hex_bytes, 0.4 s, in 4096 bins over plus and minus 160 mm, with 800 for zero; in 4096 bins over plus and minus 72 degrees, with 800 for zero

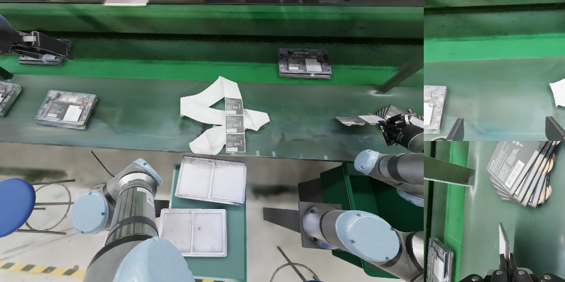R 667 660 305, 10 68 72, 6 72 -69, 5. L -403 322 348, 3 88 48, 100 1 -9, 87. Camera 753, -3 94 34, 100 4 0

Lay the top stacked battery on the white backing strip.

64D7F37AD80A76877FFF780080080080080080000A
